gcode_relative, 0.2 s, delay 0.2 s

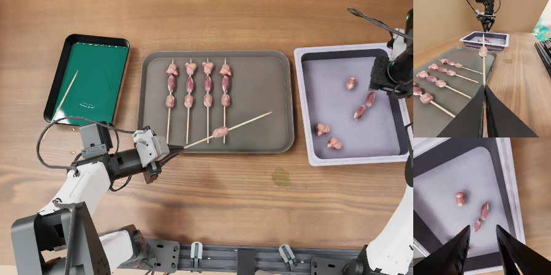R 444 -297 84, 8 1 -100, -18 -98 -2, 43. L 236 172 103, 43 -84 -34, -89 -46 1, 3. Camera 32 53 880, 29 7 -95, 11 -99 -4

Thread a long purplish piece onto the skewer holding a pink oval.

T1 G91 G1 X-0.5 Y-0.1 Z0.2 A0.0 B0.0 C0.0 S43.3
T2 G91 G1 X0.0 Y0.0 Z0.0 A0.0 B0.0 C0.0 S0.0
